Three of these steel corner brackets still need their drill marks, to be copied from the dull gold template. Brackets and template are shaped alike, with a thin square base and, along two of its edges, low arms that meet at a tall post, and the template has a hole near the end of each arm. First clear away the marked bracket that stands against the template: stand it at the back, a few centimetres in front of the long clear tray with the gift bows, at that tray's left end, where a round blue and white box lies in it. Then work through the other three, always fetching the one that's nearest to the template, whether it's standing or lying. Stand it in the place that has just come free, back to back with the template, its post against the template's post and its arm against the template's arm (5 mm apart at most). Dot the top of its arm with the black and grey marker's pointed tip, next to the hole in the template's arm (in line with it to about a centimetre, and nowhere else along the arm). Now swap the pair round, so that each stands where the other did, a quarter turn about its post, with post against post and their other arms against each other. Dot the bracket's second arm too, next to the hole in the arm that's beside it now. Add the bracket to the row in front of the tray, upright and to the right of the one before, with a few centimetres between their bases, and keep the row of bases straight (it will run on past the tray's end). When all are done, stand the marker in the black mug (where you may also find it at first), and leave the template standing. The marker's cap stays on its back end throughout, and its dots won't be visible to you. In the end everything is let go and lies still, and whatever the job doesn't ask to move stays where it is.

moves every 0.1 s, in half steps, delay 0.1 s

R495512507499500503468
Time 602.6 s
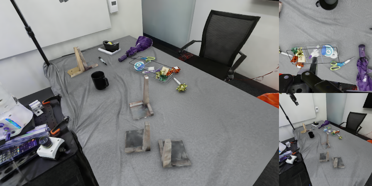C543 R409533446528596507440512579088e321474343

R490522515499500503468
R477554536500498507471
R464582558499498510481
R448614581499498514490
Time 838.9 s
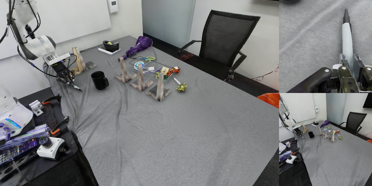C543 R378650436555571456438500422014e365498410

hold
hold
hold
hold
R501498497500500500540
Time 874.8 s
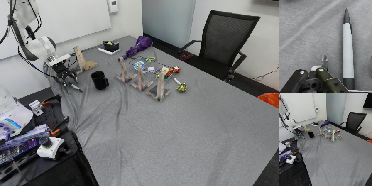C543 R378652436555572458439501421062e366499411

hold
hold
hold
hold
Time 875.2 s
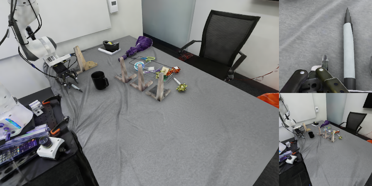C543 R378652436555572458439500421062e366499411

R499498498500500500460
R499498498500500500460
R499498498500500500460
R499498498500500500460
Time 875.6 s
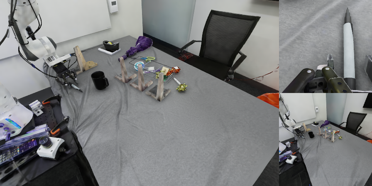C543 R378652436555572458439500421040e366499411

R499498498500500500460
R499498498500500500470
R499498498500500500480
R499498498500500500486
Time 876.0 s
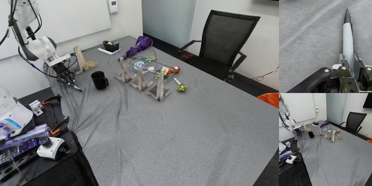C543 R378652436555572458439500421014e366499411

R499498498500500500486
R499498498500500500486
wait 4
R499484503503502501490
R499470505504506500490
R492450530524520493490
R483434551539534487490
R474434575560552479490
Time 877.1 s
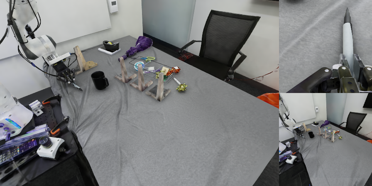C543 R378648440555573459435507424014e364497409

R466440593574564476490
R461450604583572475490
R456456608585574476490
R450456610585578479490
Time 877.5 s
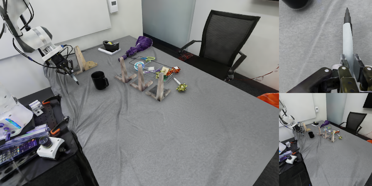C543 R374639454555578471420540456014e359491405

R448454609584578481490
R443448609584580486490
R443442609584580489490
R449440608584582493490
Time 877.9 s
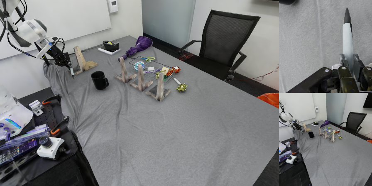C543 R365631470555582485418556507014e354489403

R456440608583582496490
R477444608583582500490
R496450609584584505490
R519460609583584507490
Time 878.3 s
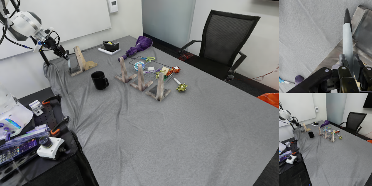C543 R360622485554584499432544558014e351487401

R534468610584582509490
R538482601577572509490
R536494590567564508490
R522518566548544507490
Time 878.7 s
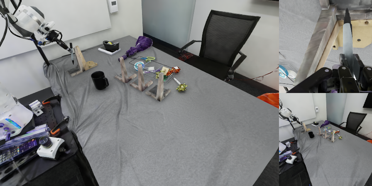C543 R365616499553584512459513590014e350487402

R512538549531530505490
R503550533518516503490
R500550523511510503490
R500542521506506503490
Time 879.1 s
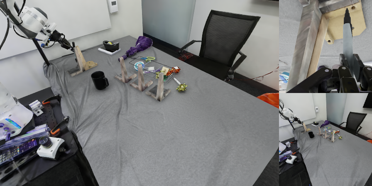C543 R366619502554583515469503595014e351489404

R502534520506504503490
R502524520506504503490
R504518519506504503490
R503516517505504504490
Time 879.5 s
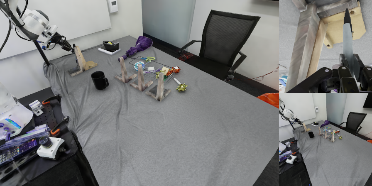C543 R366622503554583515470502595014e351490406

R503516517504502502490
R502516515
R501516513
R501512509
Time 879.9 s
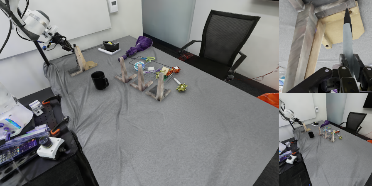C543 R367623504553583516470501596014e351491407

R499506505
hold
hold
R502496499
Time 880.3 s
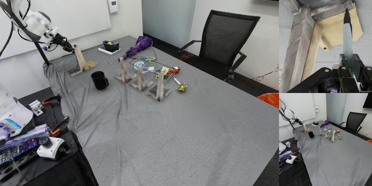C543 R366624505553583516471500596014e351492408

R501496497
R502496496
R501496497
R501496497
R501496497
R501496497
R501496497
R501496497
R501496497
R501498497
R501498497
R502498496
R501500495
R501500495
R501500495
R501500495
R502504496
R503506501
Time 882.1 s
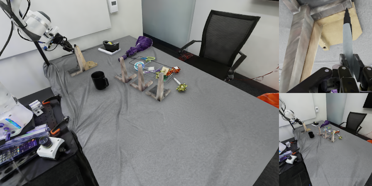C543 R367624505553583516471500596014e351492408

R504508502
R503512505
R502514503
R500518504
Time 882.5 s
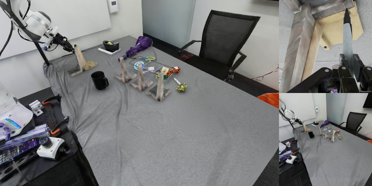C543 R367624505553583516471500596014e351492408

R499522505
R497524506
R497526506
R495528507
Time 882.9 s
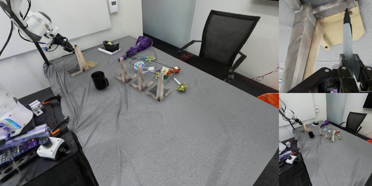C543 R368625504554583516470501595014e352492408

R496528509
R500500500500500500490
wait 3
R500504500
R500506500
R500510500
R500514500
R500516500
R500520500
R498524501
R500500500
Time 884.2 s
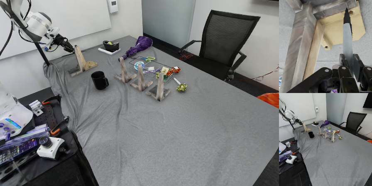C543 R368625504554582516470501595014e352492408

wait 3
R497488495497498499490
R495474491493494500490
R482468469476478498490
R470466444457462497490
R455482418437446495490
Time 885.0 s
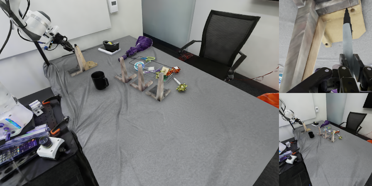C543 R367622502554583514462509592014e351490406

R446496399425434495490
R459514390417428497490
R472526384414424499490
R502534383414424503490
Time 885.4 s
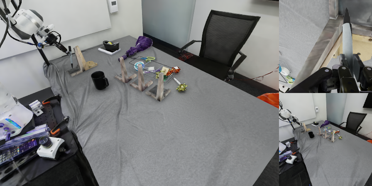C543 R360623488555584501436541564014e350488403

R523538385414424508490
R542538385415426512490
R552538387414426515490
R552538387416426519490
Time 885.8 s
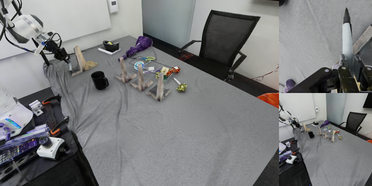C543 R366629471555582486419557514014e352487402

R549538389415428521490
R539540387416428526490
R531542390415430529490
R522546390415430533490
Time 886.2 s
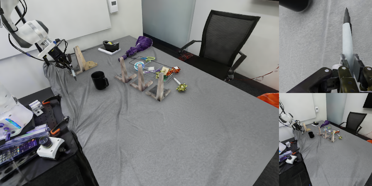C543 R375634454555578472419544461014e356488402

R517550393416432535490
R510558409426442531490
R506564427437452527490
R500564461460468519490
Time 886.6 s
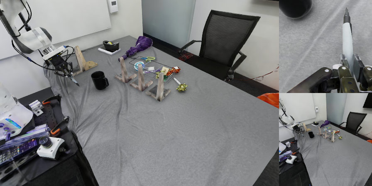C543 R378641437555573459432511428014e360491404

R497560488477480513490
R499550505488490507490
R502540515494494506490
R503528521
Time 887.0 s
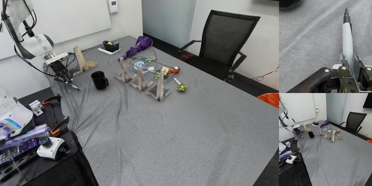C543 R377648433555571457437501422014e363495408

R503520521
R501516522
R501514522
R500514521
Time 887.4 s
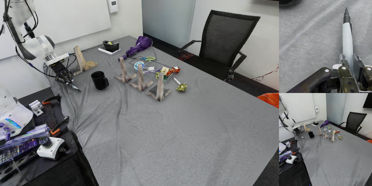C543 R377648433555571456437501422014e363496409

R500514521
R500512516
R500510512
R500506504
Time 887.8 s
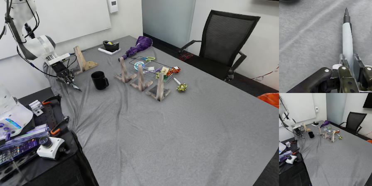C543 R377650436554572457438500421014e364497410

hold
hold
R499496498
R499494498
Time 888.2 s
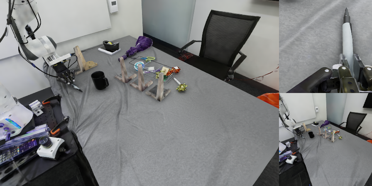C543 R378651436554572457438499422014e365498410

R499494498
R498494501
R500496500
R500496500
hold
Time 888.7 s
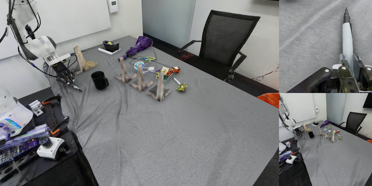C543 R378650436554572457438499421014e365498410

hold
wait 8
R498500497500500500540
R498500497500500500540
R498500497500500500540
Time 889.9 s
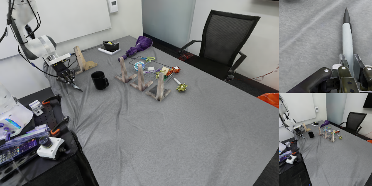C543 R378650436554572457438499421024e365498410

R500500496500500500532
R501500497500500500523
R499500498502500499513
hold
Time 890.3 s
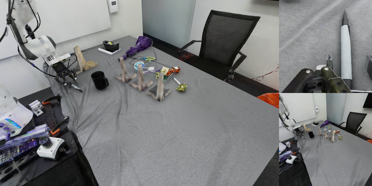C543 R378650436554572457438499421056e365498410

hold
hold
hold
hold
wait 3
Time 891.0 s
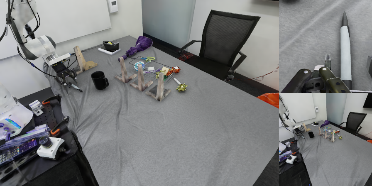C543 R378650435555572457438500421056e364498410

R498488504
R497474506499498503500
R493446532500486512500
R489420553498474520500
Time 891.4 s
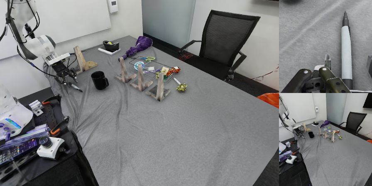C543 R377648437555572459440501420056e364495408

R481410587497454534500
R475410609496440544500
R468410616496428549500
R464412613495422547500
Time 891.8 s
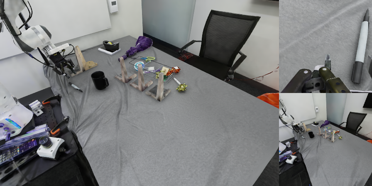C543 R373636454552582474464493407056e361488400

R459406605497416543500
R457400597500412539500
R479394588503408533500
R506390582506406527500
